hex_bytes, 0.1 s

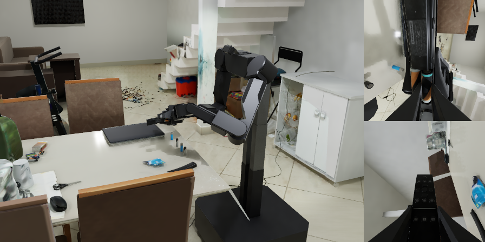R -116 641 1782, -63 -8 -77, 11 98 -18, 35. L -70 624 1778, -41 46 79, -19 -89 42, 13. Camera 813, 0 34 94, 100 0 0

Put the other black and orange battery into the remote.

800800800800800800FFF8057F68007D980A801FFF
